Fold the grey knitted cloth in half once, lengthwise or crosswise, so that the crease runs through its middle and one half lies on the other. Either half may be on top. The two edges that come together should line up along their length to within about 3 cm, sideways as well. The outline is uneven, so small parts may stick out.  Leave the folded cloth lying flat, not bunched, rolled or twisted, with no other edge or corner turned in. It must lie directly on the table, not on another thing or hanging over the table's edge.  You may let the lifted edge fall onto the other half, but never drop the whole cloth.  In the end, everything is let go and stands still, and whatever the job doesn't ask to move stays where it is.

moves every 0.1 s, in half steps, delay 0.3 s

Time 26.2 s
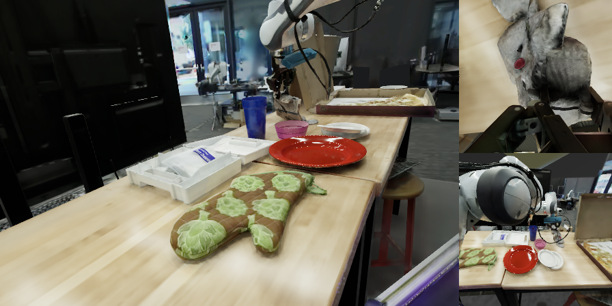C519 R549536522503596529417518447042e589455393

R493454478495498514490
R496474482496498505490
R496482488
R498482491
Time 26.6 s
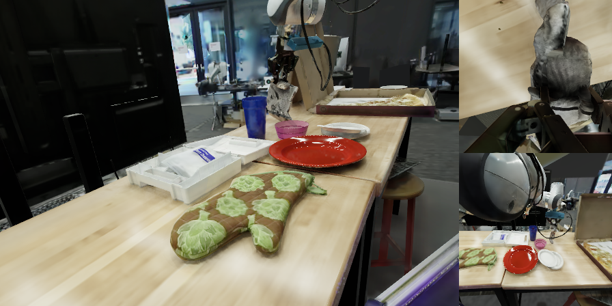C519 R546524519486595527416503446042e595450389

R502480493
R504478495
R505482496
R503488500
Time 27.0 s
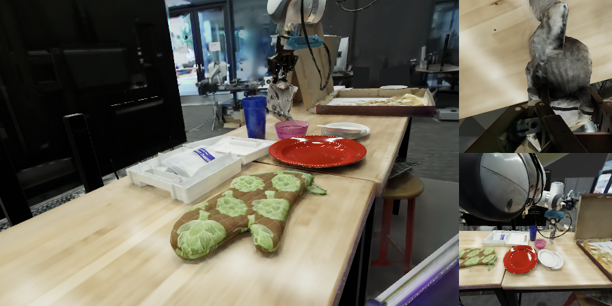C519 R545523518484595526416501445041e595449388

R501496502
hold
R498504504
R498504504
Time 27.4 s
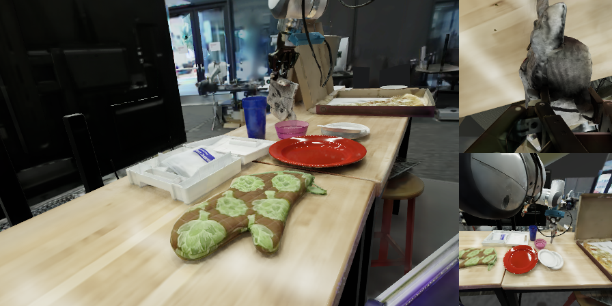C519 R546520517483595526416500445041e596448387

R498504504
R498504504
R498504504
R498504504
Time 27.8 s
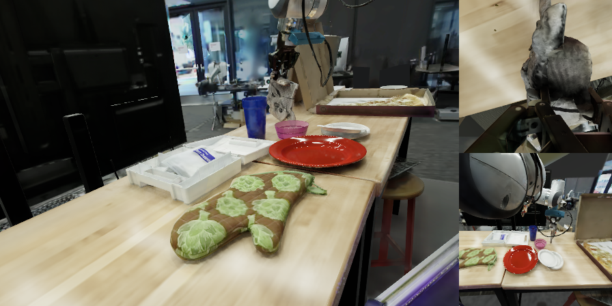C519 R546520517483595526416500445041e596448387

R498504504
R498502504
R499500506
R499498506
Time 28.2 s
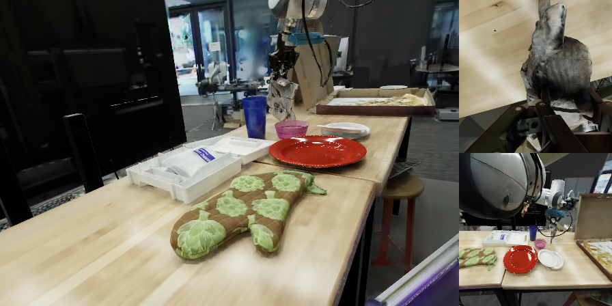C519 R546521517483595525416500445041e596448387

R499496506
R498498504
R500498503
hold
hold
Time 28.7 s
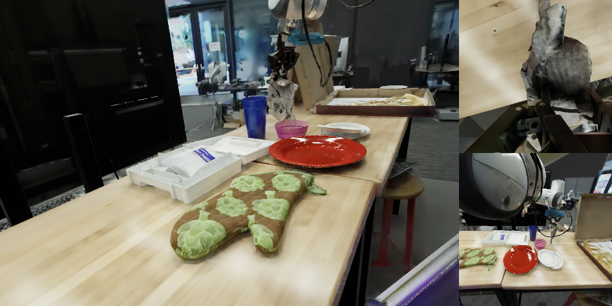C519 R546521517483595525416500445041e596448387

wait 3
R516508511
R532518521
R553528535
R566536545
R558534541
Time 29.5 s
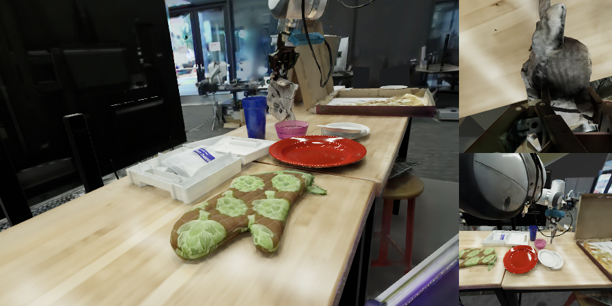C519 R546521517483595526416500445041e596448387

R558536546
R558536549
R548528542
R550534545
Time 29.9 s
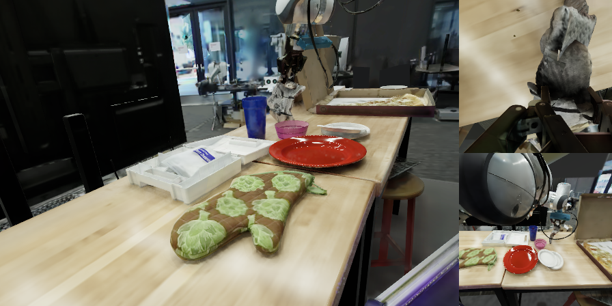C519 R556525522485596525416501445041e598451391

R554540547
R545536541
R545544541
R539546541
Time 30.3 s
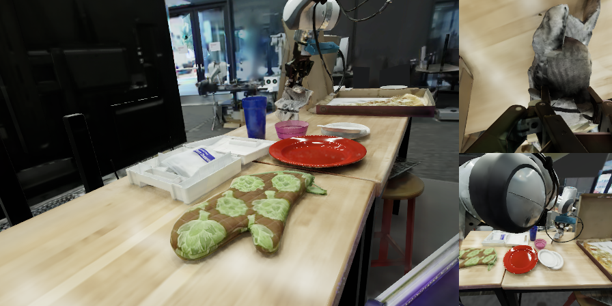C519 R564530528485596524416500445041e600454395

R530538532
R516540523
R503538513
R493536508
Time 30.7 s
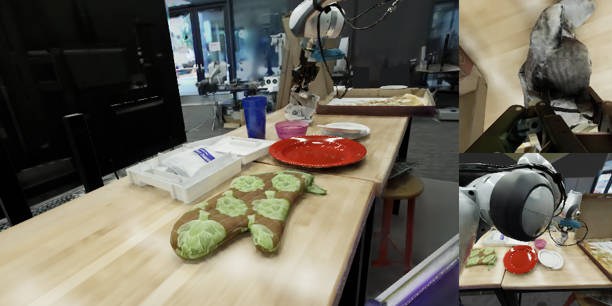C519 R571536532485596524416501445041e601458399

R490532503
R490522500
R490518497
R488516494
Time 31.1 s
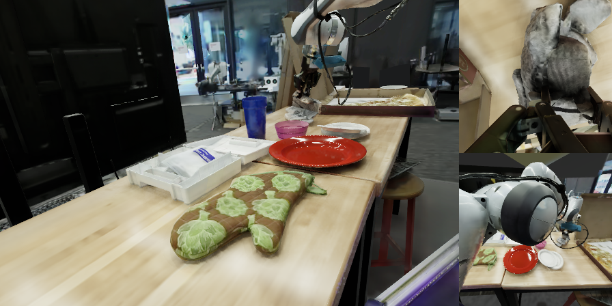C519 R573543534485596525416501445041e602461401

R488518491
R487520490
R489520489
R490516490
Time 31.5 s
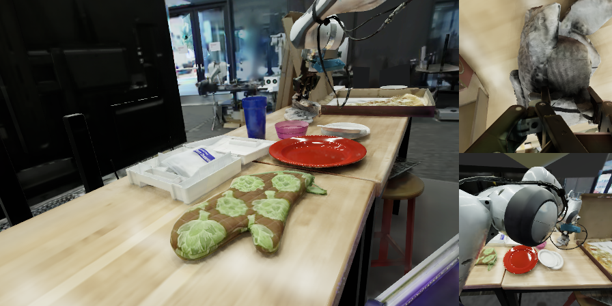C519 R572546535485596525416501445041e601462402

R493510491
R494506492
R495504491
R495502491
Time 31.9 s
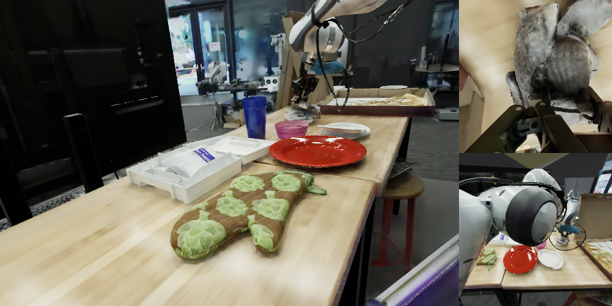C519 R571548534485596525417501445041e601463402

R495502491
R497502490
R500498490
R504494492
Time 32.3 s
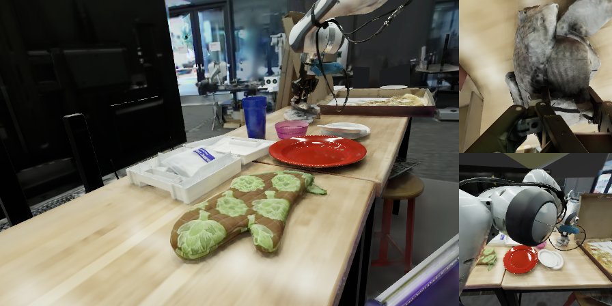C519 R571548534484595525417501445040e601463402

R505492494
R504492495
R502496496
hold
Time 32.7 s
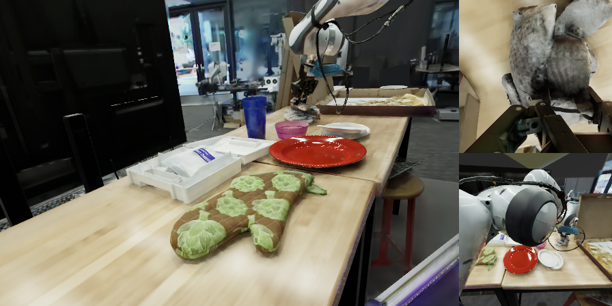C519 R570549534483595526416500445040e601462402

hold
hold
hold
hold
